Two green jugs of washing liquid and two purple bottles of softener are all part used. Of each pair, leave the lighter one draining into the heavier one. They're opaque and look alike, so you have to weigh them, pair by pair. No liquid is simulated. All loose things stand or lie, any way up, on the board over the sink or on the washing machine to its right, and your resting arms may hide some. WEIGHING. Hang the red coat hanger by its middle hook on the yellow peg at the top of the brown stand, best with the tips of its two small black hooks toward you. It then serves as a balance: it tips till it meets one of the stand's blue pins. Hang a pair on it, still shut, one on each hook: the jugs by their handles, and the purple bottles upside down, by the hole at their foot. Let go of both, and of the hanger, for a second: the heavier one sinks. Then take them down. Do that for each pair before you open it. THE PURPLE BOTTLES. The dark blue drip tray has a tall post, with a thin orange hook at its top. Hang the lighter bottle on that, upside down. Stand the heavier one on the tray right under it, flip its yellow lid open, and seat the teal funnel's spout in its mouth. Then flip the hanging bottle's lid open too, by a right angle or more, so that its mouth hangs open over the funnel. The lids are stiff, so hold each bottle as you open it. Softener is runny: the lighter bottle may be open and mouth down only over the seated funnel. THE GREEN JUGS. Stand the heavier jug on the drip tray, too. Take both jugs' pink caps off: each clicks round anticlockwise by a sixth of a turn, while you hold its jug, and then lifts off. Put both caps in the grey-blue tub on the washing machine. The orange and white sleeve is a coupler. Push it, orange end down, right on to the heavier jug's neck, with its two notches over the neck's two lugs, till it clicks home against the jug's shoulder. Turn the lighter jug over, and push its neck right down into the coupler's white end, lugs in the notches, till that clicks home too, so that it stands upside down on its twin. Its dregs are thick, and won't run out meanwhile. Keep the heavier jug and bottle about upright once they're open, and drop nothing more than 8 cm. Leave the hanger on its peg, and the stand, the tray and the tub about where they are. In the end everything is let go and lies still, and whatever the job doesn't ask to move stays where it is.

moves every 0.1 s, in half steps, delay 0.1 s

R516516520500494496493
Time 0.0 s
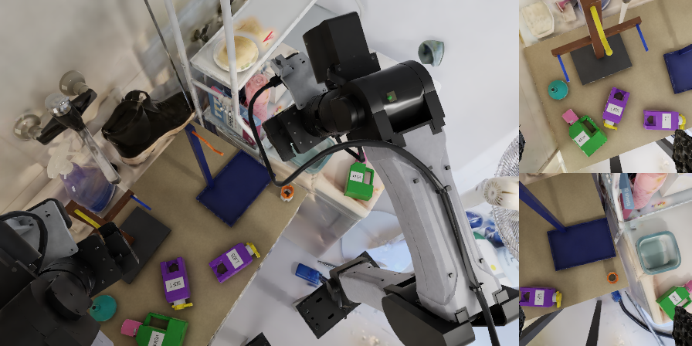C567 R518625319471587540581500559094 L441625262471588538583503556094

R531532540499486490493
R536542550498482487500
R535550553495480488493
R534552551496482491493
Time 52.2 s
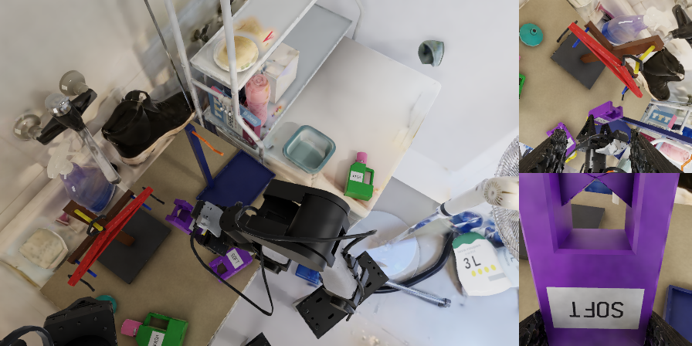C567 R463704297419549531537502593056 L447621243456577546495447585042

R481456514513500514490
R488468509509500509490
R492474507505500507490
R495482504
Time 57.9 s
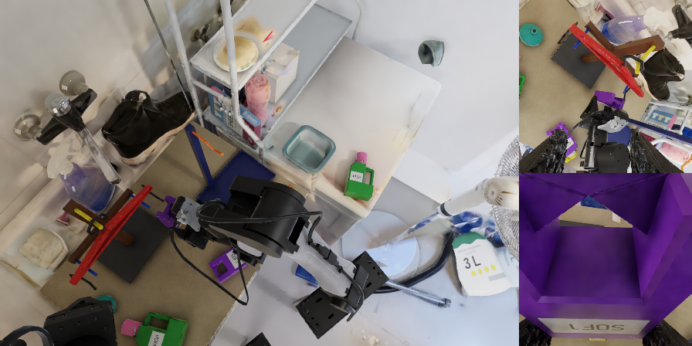C567 R451711302418546533537502593056 L447621243456577546495447585042

R501444503509498505490
R511454492508498502490
R521462487506496501490
R523460487506496501490
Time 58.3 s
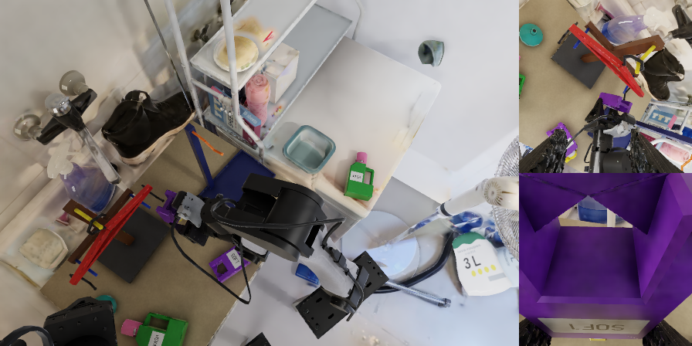C567 R453705302417544533538502593056 L447621243456577546495447585042

R525462488508498502490
R525464488507498504490
R524472490506498501490
R521474495507498504490
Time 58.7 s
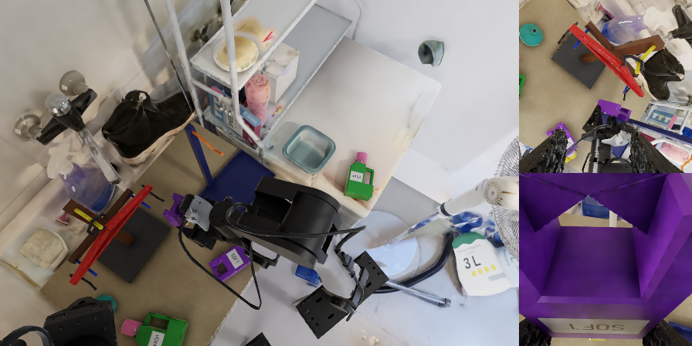C567 R459703299417546532537502593056 L447621243456577546495447585042

R514472496509498505490
R506474501509498505490
R503466504510498508490
R502458505510498510490
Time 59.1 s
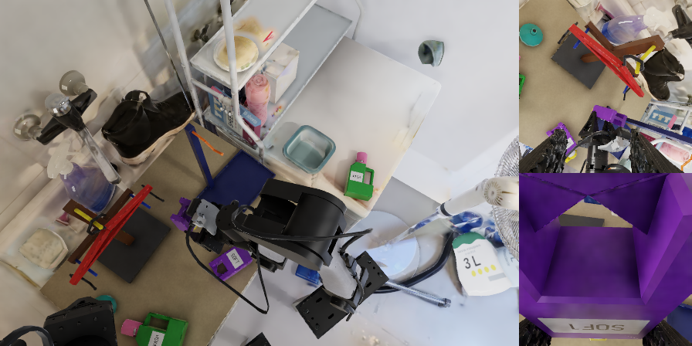C567 R462704297418548532537502593056 L447621243456577546495447585042

R504456505510498510490
R507458504511498509490
R502460505511498509490
R497464505510498508490
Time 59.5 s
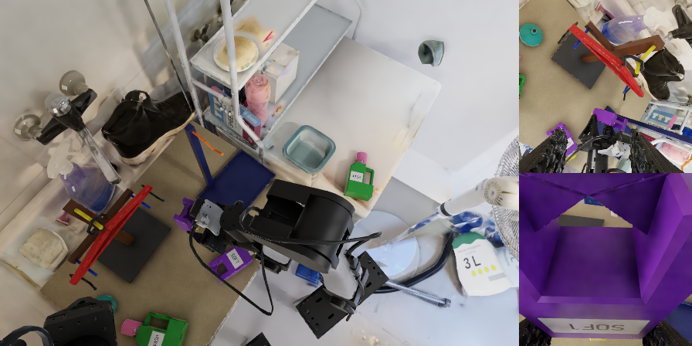C567 R464702296418547532537502593056 L447621243456577546495447585042

R493470508510498508490
R493472508508498507490
R493474508508498507490
R493474508508500507490
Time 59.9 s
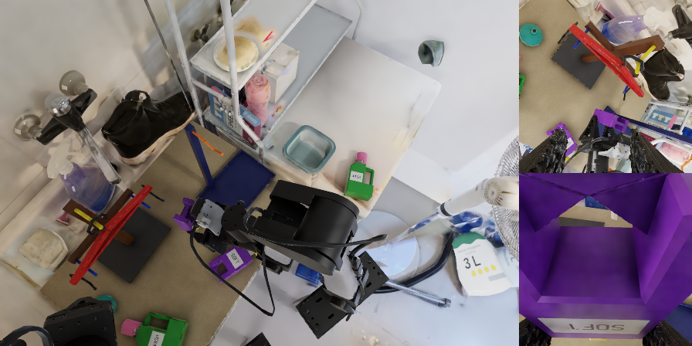C567 R464701296417546532537502593056 L447621243456577546495447585042

R494478506509500505490
R495484504507500504490
R498490504
R498494504
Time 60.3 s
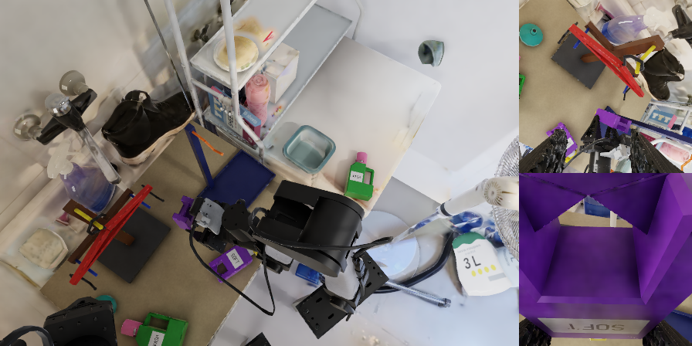C567 R463699297416544533536500593056 L447621243456577546495447585042

R498494504
R498494504
hold
hold
